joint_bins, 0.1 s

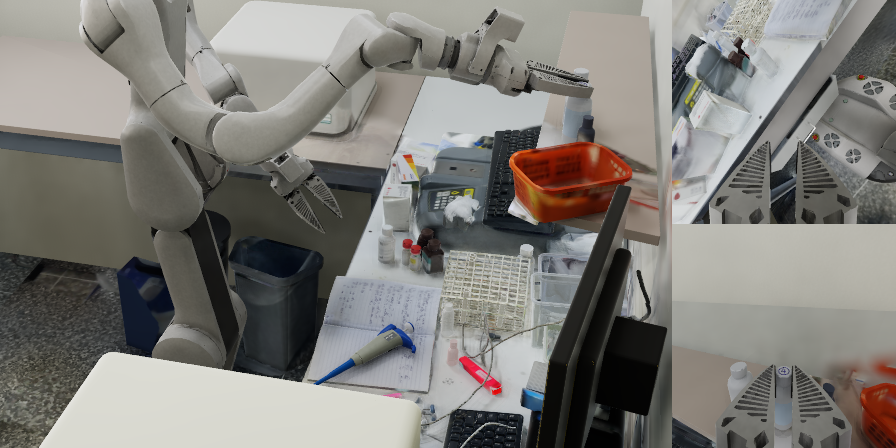R joints -42 -17 -29 -101 51 -53 -32, 559 -17 520, 92 26 -28, 28 -96 0, 26. L joints 132 43 21 -130 14 45 9, 35 240 15, 63 0 -78, -63 -59 -51, 44. Base. Camera 523 -1713 1256, -20 83 -53, 97 23 0

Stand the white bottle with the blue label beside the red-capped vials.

128 128 128 128 128 127 128 45 132 128 124 125 126 127 129 96 128 128 128
